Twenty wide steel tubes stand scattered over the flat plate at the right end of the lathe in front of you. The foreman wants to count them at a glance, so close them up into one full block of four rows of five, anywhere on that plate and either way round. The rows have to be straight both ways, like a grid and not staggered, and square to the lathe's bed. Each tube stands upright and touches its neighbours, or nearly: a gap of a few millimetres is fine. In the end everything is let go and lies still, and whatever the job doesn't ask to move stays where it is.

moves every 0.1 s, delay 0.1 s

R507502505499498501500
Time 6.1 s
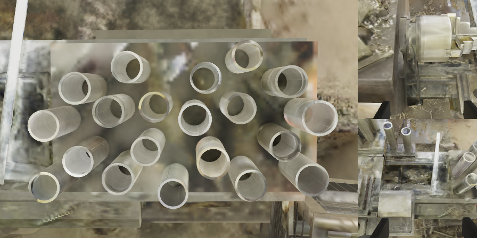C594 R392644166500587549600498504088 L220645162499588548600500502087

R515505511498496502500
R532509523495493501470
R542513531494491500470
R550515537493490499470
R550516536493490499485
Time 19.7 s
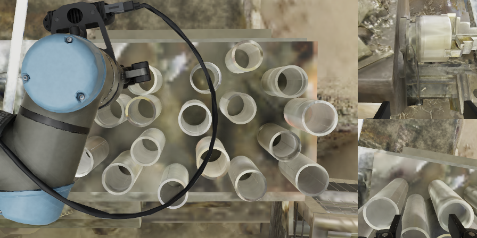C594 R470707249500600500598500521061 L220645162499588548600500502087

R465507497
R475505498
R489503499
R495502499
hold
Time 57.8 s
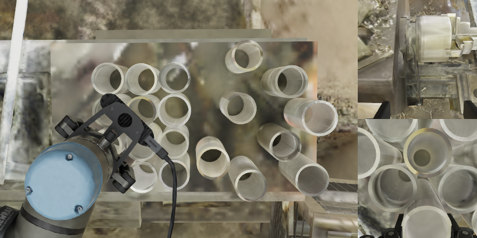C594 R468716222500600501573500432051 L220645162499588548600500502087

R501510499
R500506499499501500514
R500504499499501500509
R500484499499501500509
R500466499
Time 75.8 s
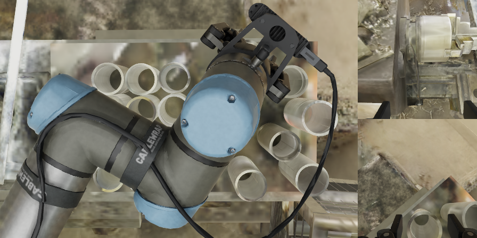C594 R526707263523593529578500438059 L220645162499588548600500502087

R500503500
R500503500
R500502500
hold
hold
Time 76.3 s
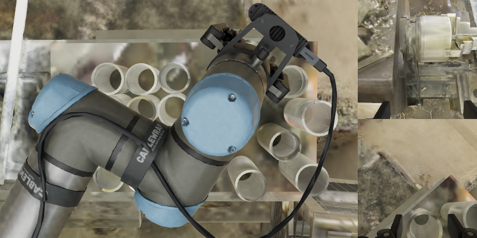C594 R526708263523593529578500438059 L220645162499588548600500502087

hold
hold
R500508500
R500517500
R500522500
R500520500
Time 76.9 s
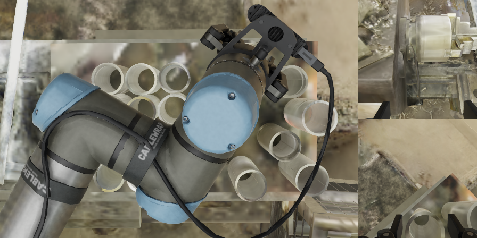C594 R526712263523593529578500438059 L220645162499588548600500502087

R500515500
R500512500
R500503500500500500476
R500500500500500500476
R500488500500500500476
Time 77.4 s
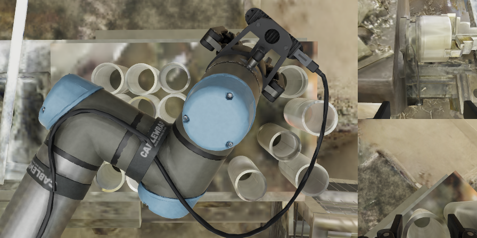C594 R526718263523593529578500438054 L220645162499588548600500502087

R500478500500500500485
R495472498501501499485
R491474495501501499485
R479482488501503499490
R471486485501505499490
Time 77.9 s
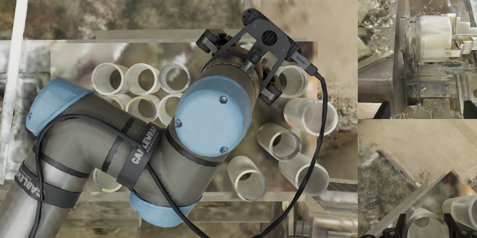C594 R523711261523593528578500437049 L220645162499588548600500502087

R467493483500506500490
R472492486501505499490
R482493490501503500490
R487493493
R495493499
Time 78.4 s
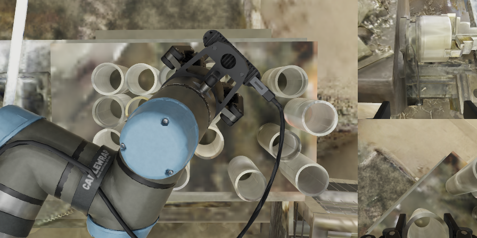C594 R512710254525593526573500432050 L220645162499588548600500502087

R497495500
R500494502
R501495501
R501495501
R501495501
R500496501
R500497500
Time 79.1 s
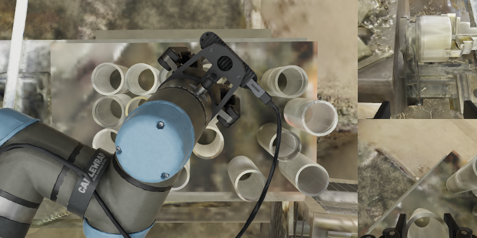C594 R511709254525593527573500432050 L220645162499588548600500502087

R500498500
hold
hold
hold
R499515499
R498529499
